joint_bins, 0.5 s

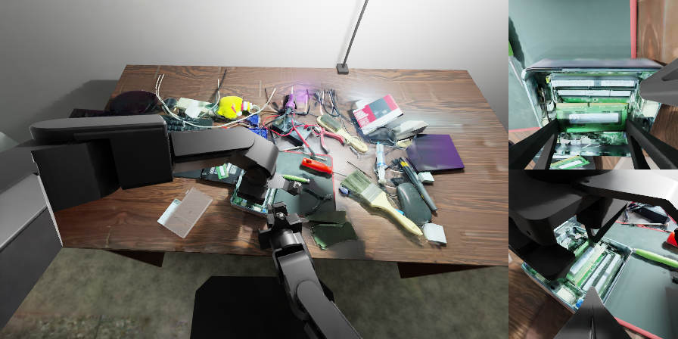R joints 17 1 33 -92 4 -18 9, 420 -2 42, 89 26 -38, 28 -96 -1, 0. L joints 53 -16 -92 77 38 -38 -71, 478 34 40, 7 8 -99, -94 33 -4, 68. Torso joints 20. Base. Camera 218 27 603, 49 2 -87, 1 -100 -1

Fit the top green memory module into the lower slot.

128 128 128 128 128 128 128 0 134 132 118 126 134 129 132 145 128 128 128 128
